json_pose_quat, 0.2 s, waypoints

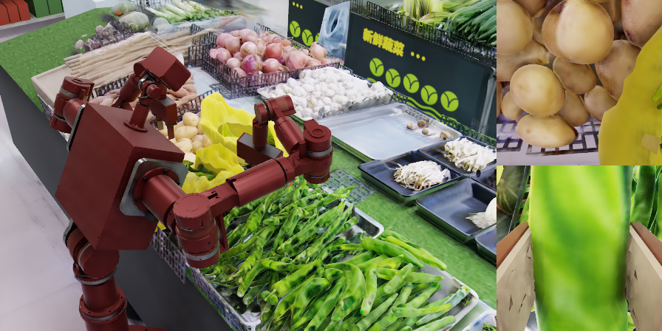R 413 -74 230, 17 23 -96, 36 -92 -15, 29. L 339 406 186, 2 -1 -100, -2 -100 1, 74. Camera -503 -1267 1295, 49 67 -56, 81 -59 0
{"right": {"position": [0.413, -0.074, 0.230], "rotation": [0.098, -0.975, -0.173, -0.102], "gripper": 0.029}, "left": {"position": [0.339, 0.406, 0.186], "rotation": [0.007, 1.000, -0.009, 0.010], "gripper": 0.074}}

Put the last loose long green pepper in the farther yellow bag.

{"right": {"position": [0.400, -0.062, 0.267], "rotation": [0.135, -0.976, -0.167, -0.043], "gripper": 0.017}}
